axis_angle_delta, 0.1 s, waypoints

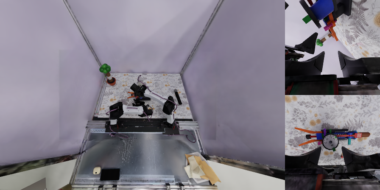R 298 17 169, 61 -2 -79, 2 -100 4, 81. L 209 86 151, 87 31 -39, -47 26 -84, 50. Camera -175 -4 972, 50 0 -87, 1 -100 0

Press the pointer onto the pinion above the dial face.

right position: 0.4 0.2 1.2; rotation: 0.48 -0.80 0.35 2.3; gripper: 8.0
left position: 0.0 0.0 0.0; rotation: 0.74 -0.66 -0.13 0.4; gripper: 5.0
